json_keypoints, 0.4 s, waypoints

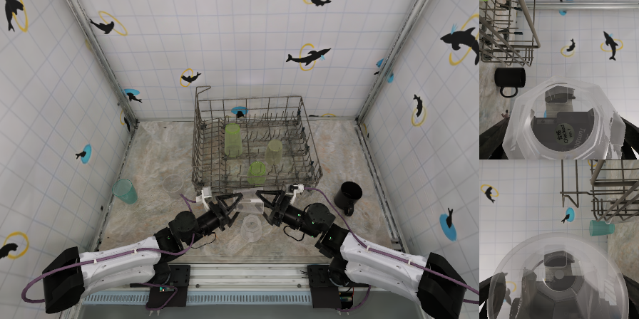R 180 -34 246, 50 87 -1, 0 -1 -100, 82. L 173 30 245, 58 -82 0, 1 0 100, 71. Camera -171 15 971, 57 2 -82, 0 -100 -2
{"right": {"points": [120.5, -138.0, 246.7, 180.1, -33.5, 296.8, 179.7, -34.0, 195.0]}, "left": {"points": [103.7, 127.8, 245.5, 173.5, 30.1, 290.8, 172.7, 29.7, 199.9]}}

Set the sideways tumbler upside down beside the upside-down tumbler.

{"right": {"points": [120.5, -138.2, 245.2, 180.8, -33.1, 300.4, 179.1, -34.9, 185.0]}, "left": {"points": [104.2, 127.6, 245.4, 173.8, 29.8, 288.4, 173.3, 29.7, 202.2]}}
